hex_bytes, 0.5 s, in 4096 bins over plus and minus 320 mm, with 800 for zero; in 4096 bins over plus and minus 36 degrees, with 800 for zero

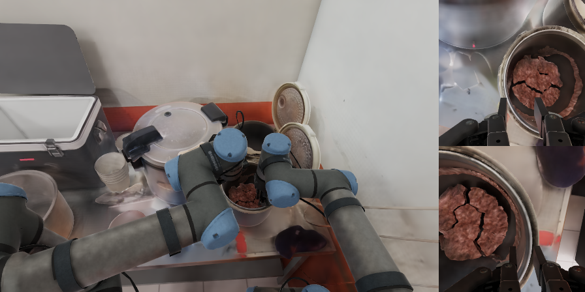R 160 759 428, -1 100 0, 22 0 -98, 20. L 40 654 452, 3 94 35, 88 -19 43, 30. Camera 999, 1 73 68, 100 -1 0

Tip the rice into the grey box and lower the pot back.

7FE80981B800800800C75800800800800800800A73
